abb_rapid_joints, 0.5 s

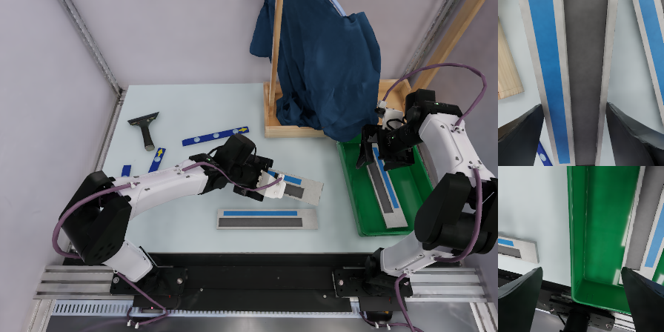R joints -13 92 77 -63 -18 -13, 299 -326 151, 26 26 -93, 7 -97 -25, 88. L joints -45 92 58 -15 17 65, 278 -2 114, 23 -66 -72, -83 26 -50, 63. Camera -126 11 858, 51 2 -86, 1 -100 -2
T_ROB_R: MoveAbsJ [-13.0,92.4,76.8,-62.7,-17.6,-13.0], vmax, fine, tool0;
T_ROB_R: g_MoveTo 87.5;
T_ROB_L: MoveAbsJ [-45.2,92.5,57.6,-14.5,17.4,65.2], vmax, fine, tool0;
T_ROB_L: g_MoveTo 63.4;

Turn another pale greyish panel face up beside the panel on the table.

T_ROB_R: MoveAbsJ [-16.7,95.3,71.3,-51.1,-4.4,-18.4], vmax, fine, tool0;
T_ROB_R: g_MoveTo 88.0;
T_ROB_L: MoveAbsJ [-46.8,105.8,75.9,-35.8,12.1,52.0], vmax, fine, tool0;
T_ROB_L: g_MoveTo 23.2;
